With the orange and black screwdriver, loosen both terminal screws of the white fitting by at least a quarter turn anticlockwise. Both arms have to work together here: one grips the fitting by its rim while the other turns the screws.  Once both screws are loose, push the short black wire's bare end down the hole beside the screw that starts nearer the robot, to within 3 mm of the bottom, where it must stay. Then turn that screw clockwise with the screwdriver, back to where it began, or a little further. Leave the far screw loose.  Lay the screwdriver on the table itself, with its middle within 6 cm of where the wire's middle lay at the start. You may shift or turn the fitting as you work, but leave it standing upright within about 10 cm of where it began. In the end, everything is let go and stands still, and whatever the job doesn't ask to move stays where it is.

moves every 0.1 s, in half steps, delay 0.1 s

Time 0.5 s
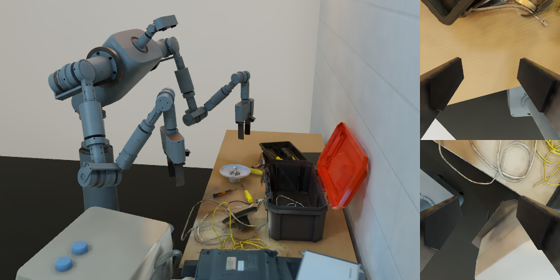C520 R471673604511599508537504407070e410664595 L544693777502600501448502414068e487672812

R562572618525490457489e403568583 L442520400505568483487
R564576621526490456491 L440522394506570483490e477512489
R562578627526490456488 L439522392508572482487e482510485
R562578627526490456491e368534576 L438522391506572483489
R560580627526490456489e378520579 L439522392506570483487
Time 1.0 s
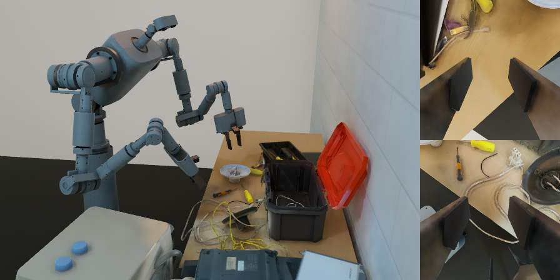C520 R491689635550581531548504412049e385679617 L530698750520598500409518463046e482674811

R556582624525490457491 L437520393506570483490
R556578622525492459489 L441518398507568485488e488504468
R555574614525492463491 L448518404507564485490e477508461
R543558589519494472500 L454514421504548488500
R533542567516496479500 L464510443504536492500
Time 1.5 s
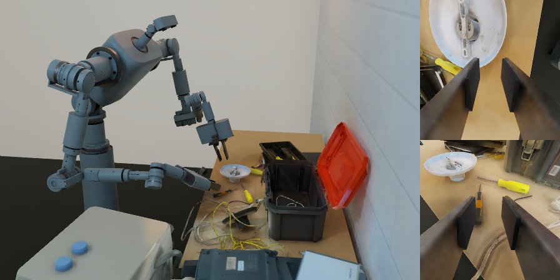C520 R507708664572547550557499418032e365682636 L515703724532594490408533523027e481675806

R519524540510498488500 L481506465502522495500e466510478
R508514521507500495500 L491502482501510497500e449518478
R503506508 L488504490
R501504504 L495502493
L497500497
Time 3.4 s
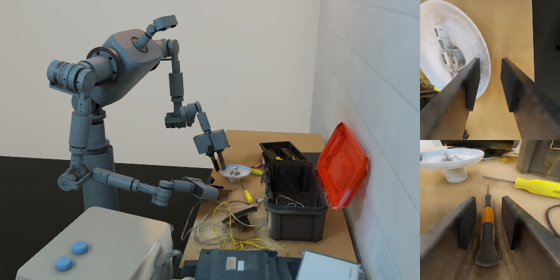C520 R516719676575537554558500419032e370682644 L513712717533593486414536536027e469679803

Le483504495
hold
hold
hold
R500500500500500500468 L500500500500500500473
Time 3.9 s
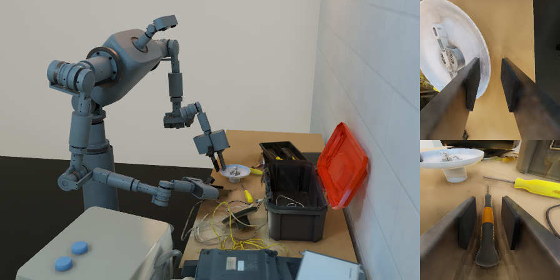C520 R516719676575537554558500419032e370682644 L513713717533593486414536536027e467679803

R500500500500500500468 L500500500500500500473
R500502500500500500485 L500500500500500500490
R500500500500500500488 L500500500500500500494
R500500500500500500488 L500500500500500500494
R500500500500500500488 L500500500500500500494
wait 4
R500498500 L501500502500504500494
R500494500 L501498504500508500494
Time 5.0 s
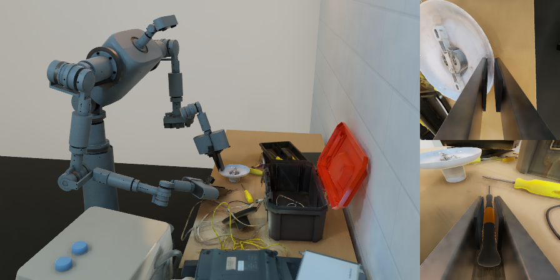C520 R516719676575537554558500419012e370682644 L514712717533593486414536537007e467679803

R500488500 L506498511501518502494
R500484500 L510496516501528504494e502502518
R500472500502496512490 L513496517503528503494e500502517
R497464499505492526490 L510498516503528503494
R504444492506490540490 L509498512501520502494
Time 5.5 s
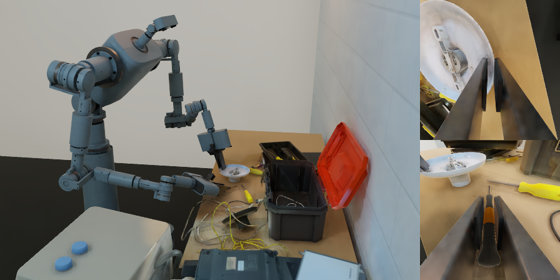C520 R515715678571542557560507420012e374682642 L515712720527594481423533554007e468680807

R505432492509486552490 L509498507501512502494
R514422486509486554490 L503498503500506500494e485504493
R517426487510486556490 Le474506488
R520434491509486552490 L496502500
R519438493508486550490
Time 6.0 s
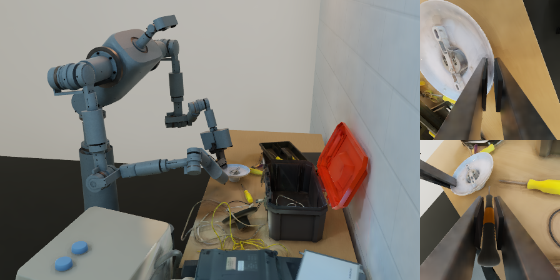C520 R515700675534564569556545430012e403678629 L516712722525595480427532560007e468680809

R516458496505492532490
R514474497503496514490
R502492499502498506490 Le485502488
R503496501 Le488502490
hold
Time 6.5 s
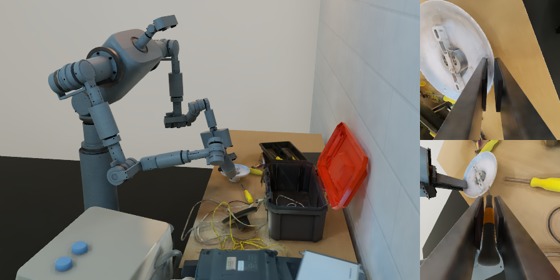C520 R517693674517567572549558435012e422669625 L516712722525595480427532560007e467680808

hold
hold
R501500502502502506490
R501502504505504509490
R506504515515514522490
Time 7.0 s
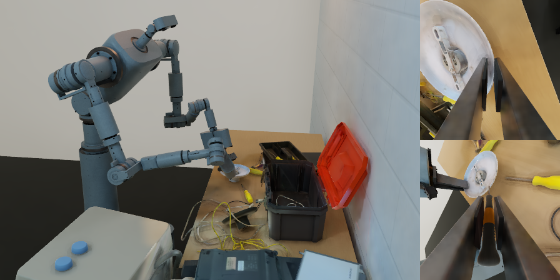C520 R517693674516567573547560435012e423669626 L516712722525595480427532560007e467680808

R509506524523524539490
R511508534529530549490
R513510540531534557490
R511512543535536560490
R511510543537536559490
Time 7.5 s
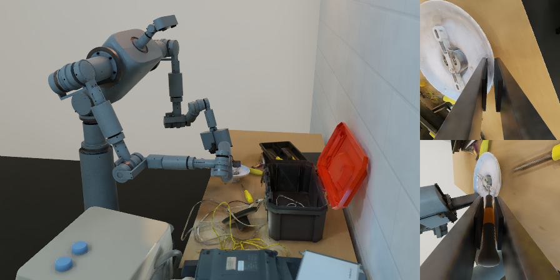C520 R520696682511553584499584446012e427668635 L516712722525595480427532560007e467680808

R509512541533534556490
R510512539533532554490
R506510528525524540490
R502508518515514524490
R502506510501502504490e493504492
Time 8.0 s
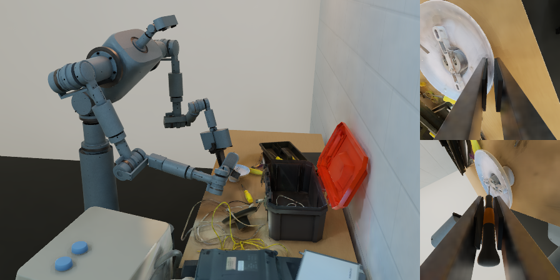C520 R522699691516535592449583477012e427668645 L516712722525595480427532560007e467680808

R500506504491494488490e494504479
R497506503490490484490
R499508498490492484490
R501504497491494488490
R499502498495496493490
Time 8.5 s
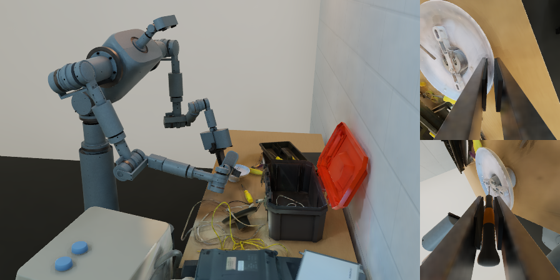C520 R522700693515538591457586471012e426668643 L516712722525595480427532560007e467680808

hold
hold
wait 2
R501504502495496493490
R500508504493490486490
R500510504496492489490
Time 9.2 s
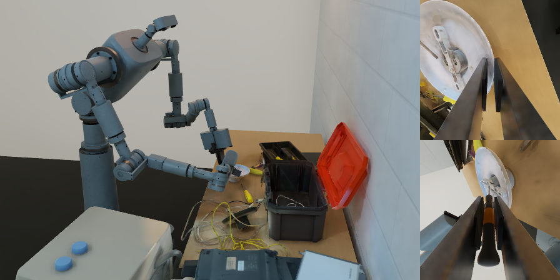C520 R522700693514540590464587467012e426668643 L516712722525595480427532560007e467680808

R500510504498496494490
R499510503497496497490
R501508502497498497490
R503504501
Re498500488
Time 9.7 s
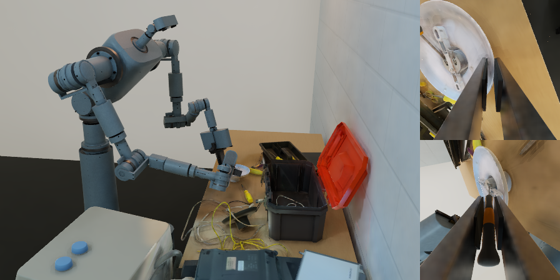C520 R522702694513542590470588463012e427668642 L516712722525595480427532560007e467680808

Re498502488
hold
hold
hold
R500500500499498496490
R501500502498496494490
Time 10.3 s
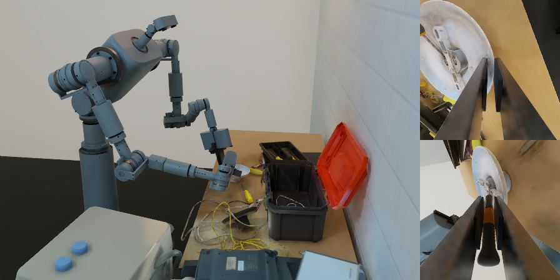C520 R522703694513543590471588462012e427668640 L516712722525595480427532560007e467680808

R503502503498496494490
R503502503497496492490
R503502501498496494490
R503502501
R504500499499498496490
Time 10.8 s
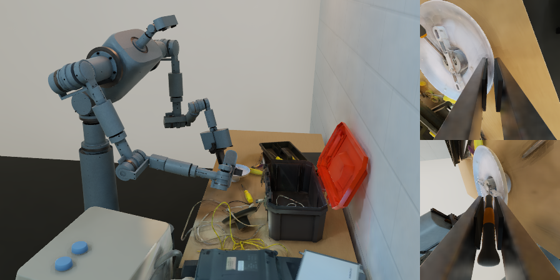C520 R523703694512543589475588460012e428667640 L516712722526595480427532560007e467680808

R504500499
R504500499
R504502500499498496490e501498485
Re501500485
R501502497497498497490
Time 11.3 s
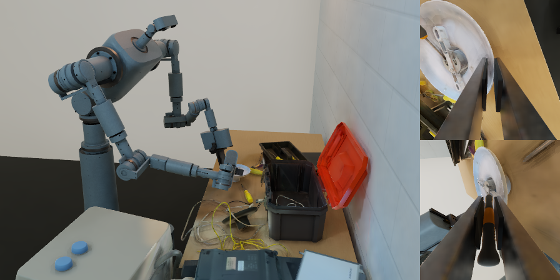C520 R524703694512544589478589459012e428667638 L517712722526595480427532560007e467680808

hold
hold
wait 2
R500498500495496493490
R503498501492492490490
R503496501490490484490
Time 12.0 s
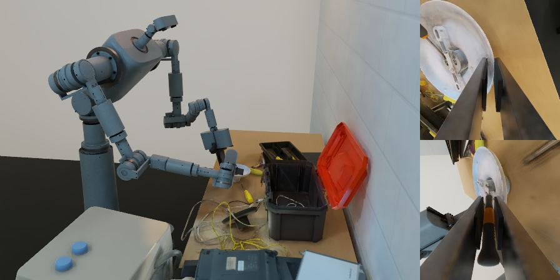C520 R524703694511546588483588456012e429666637 L517712722526595480427533560007e467680808

R503496501489488481490
R501498502489488481490
R499496503491488480490
R499498503491488480490
R500500500489488481490
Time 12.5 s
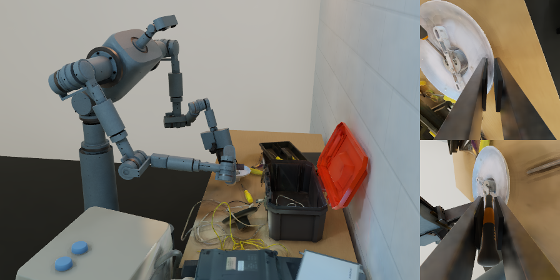C520 R524703695510553584503585447012e429666636 L517712722526595480427533560007e467680808

R500498500489488481490
R500498500488488479490
R501498502489490483490
R500498500493492488490
R500500500496496495490
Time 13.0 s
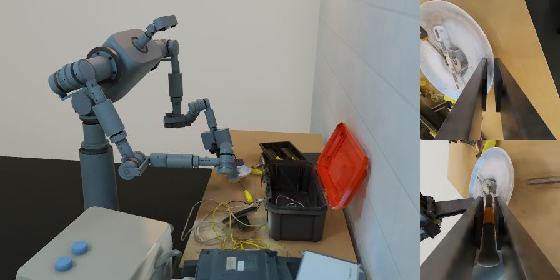C520 R524702695511559580523577440012e428666634 L517712722526594480427533560007e467680808

hold
hold
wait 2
R496502501498496494490
R494502502494494489490
R496502501492490484490
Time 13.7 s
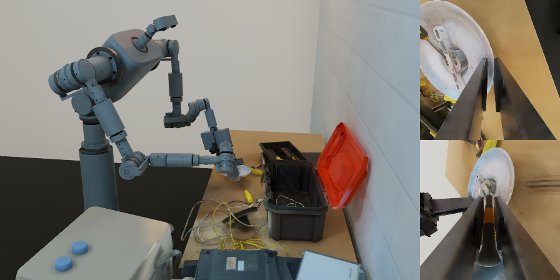C520 R524702695512560579528574439012e428666634 L517712722526594480427533560007e467680808

R499500503491488480490
R499500503489488481490
R496500501489488481490
R498498501489488481490
R498500501489488481490
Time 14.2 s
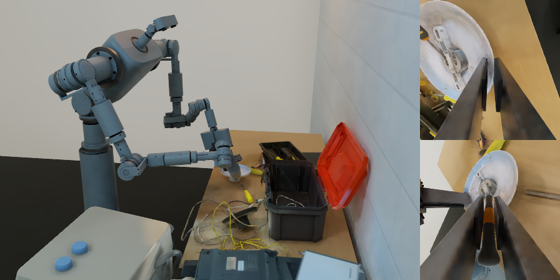C520 R524702696515565574547562436012e426667632 L517712722526595480427533560007e467680808

R499500503489488481490
R496500501489488481490
R498498501489488481490
R498500501489488481490
R496500501489488481490
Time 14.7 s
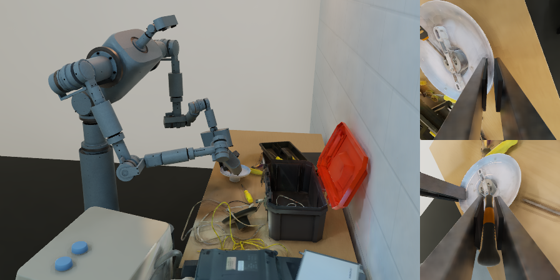C520 R523702696520570569564545437012e424668630 L517712722526595480427533560007e467680808

R496500501489488481490
R498500501492490484490
R498502501493492488490
R498502501495496493490
hold
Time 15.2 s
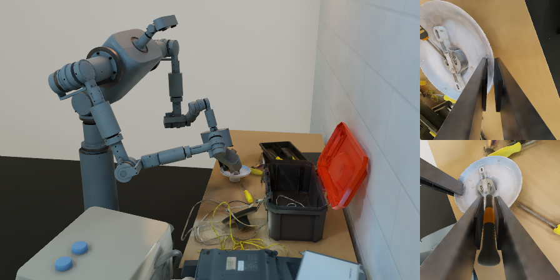C520 R523702696524572565574529440012e422669628 L517712722526595480427533560007e467680808

hold
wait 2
R500500500496496495490
R500500500494494489490
R498500501492490484490
R498500501489488481490
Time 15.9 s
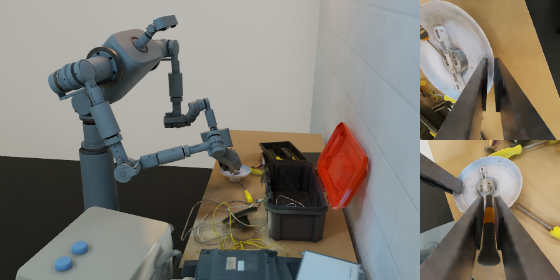C520 R523702696526573564578523442012e421670627 L517712722526594480427533560007e467680808

R498500501488486479490
R498500501488486479490
R498502501488488479490
R498500501488488479490
R496500501488488479490
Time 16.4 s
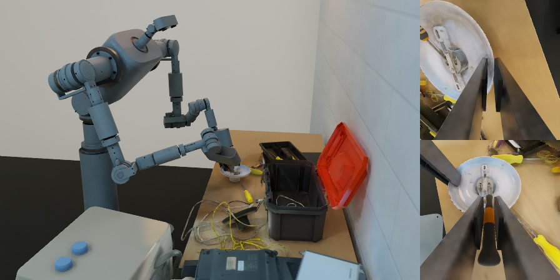C520 R523702696533574559587500451012e418671624 L517712722526594480427533560007e467680808

R496500501488486479490
R497502499488486479490
R498502501488488479490
R496502501488488479490
R496500501488486479490
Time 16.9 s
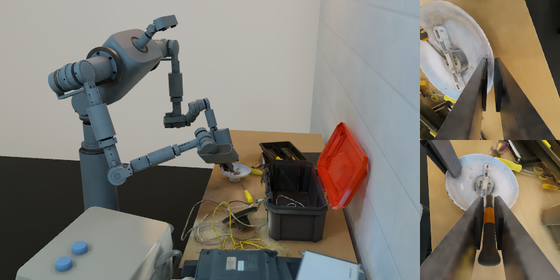C520 R522702697542572555590477463012e414672620 L517712722526594480427533560007e467680808

R497502499490488484490
R497502499491492488490
R498500501495496493490
hold
hold
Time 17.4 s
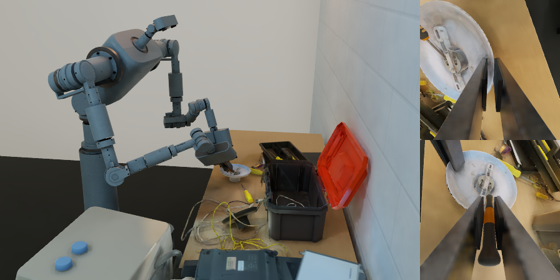C520 R522702697546571553589464472012e411672618 L517712722526594480427533560007e467680808

hold
R499498496
R497496492
R496492489
R493488488
R493484488
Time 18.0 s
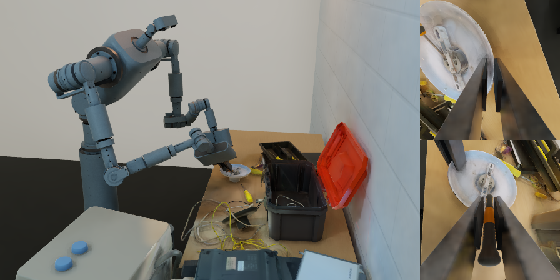C520 R521701695545571553589464472012e411672616 L517712722526594480427533560007e467680808

R493480488501502502490
R495488493507508514490
R499494498515514522490
R503498501521524535490
R501498502526530548490
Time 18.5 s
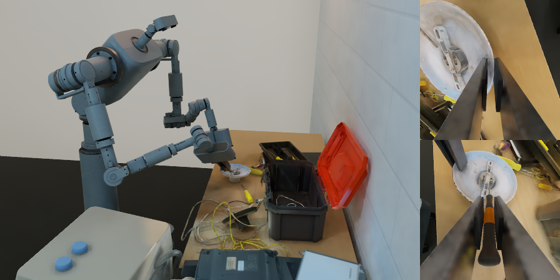C520 R519699692540574555590479463012e413671616 L517712722526594480427533560007e467680808

R503496503534536558490
R503496503538540563490
R501500504537540565490
R501500504538540567490
R501500502539542566490
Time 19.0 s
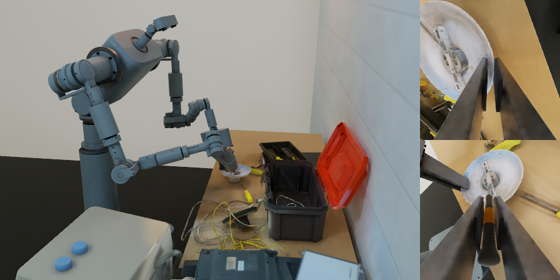C520 R519699693519571568564543437012e421670626 L517712722526594480427533560007e467680808

R499502503539542566490e513498546
R497504503539540566490e508500546
R497502503539540566490
R494504502535538562490
R494506502534536558490
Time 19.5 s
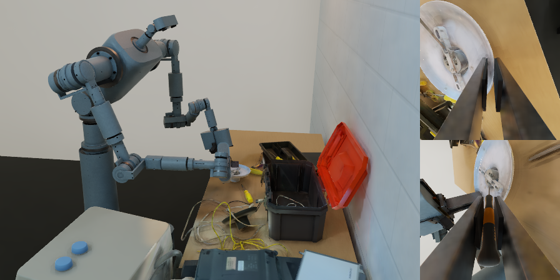C520 R518700693510552585497585448012e424669636 L517712722526594480427533560007e467680808

R495504504527526545490
R496504501518518532490
R498502501509508514490
R500504500
R503504503
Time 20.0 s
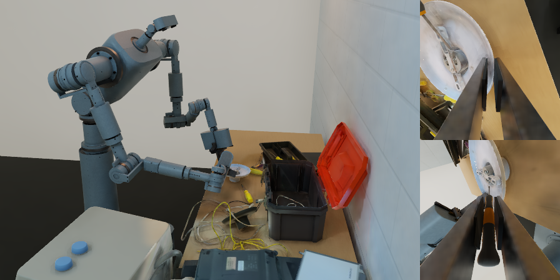C520 R517701693512540591463587467012e422671641 L517712722526594480427533560007e467680808

R506504504496498501490
R506504504
R508504504497500503490
R505504502
R503502503e500500487
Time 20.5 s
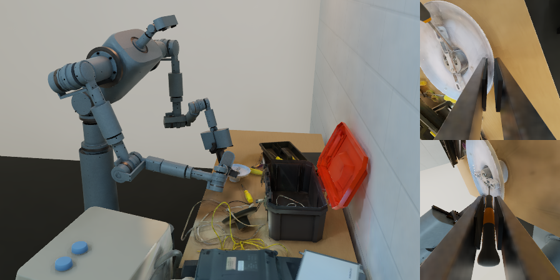C520 R518703694511542590462586465012e424670641 L517712722526594480427533560007e467680808

Re498500488
hold
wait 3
R502500499
R504500499
R504500499497500499490
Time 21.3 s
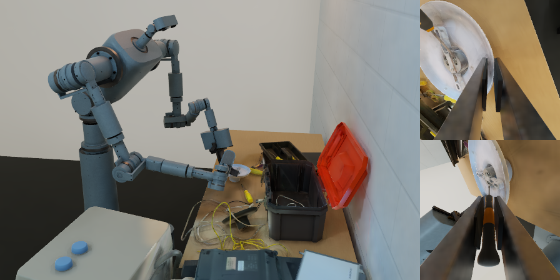C520 R519702696511541591463586465012e424669640 L517712722526594480427533560007e467680808

R502502499
hold
hold
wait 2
R501500502499498496490
R501500504498496494490
